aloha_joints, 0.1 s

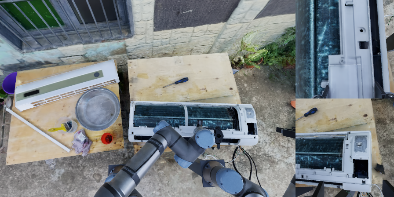R joints -123 -61 -106 -94 111 -28, 244 -504 411, 33 22 -92, -1 -97 -23, 87. L joints -136 -93 -115 -47 87 48, 261 -186 182, 14 -23 -96, -98 8 -16, 67. Camera 214 119 1143, 27 -1 -96, -5 -100 0
[-2.381, -1.627, -2.009, -0.813, 1.518, 0.846, 0.76, -2.140, -1.062, -1.844, -1.641, 1.938, -0.496, 1.00]

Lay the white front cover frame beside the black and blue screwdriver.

[-2.378, -1.562, -1.896, -0.988, 1.517, 0.849, 0.31, -2.140, -1.062, -1.844, -1.641, 1.938, -0.496, 1.00]
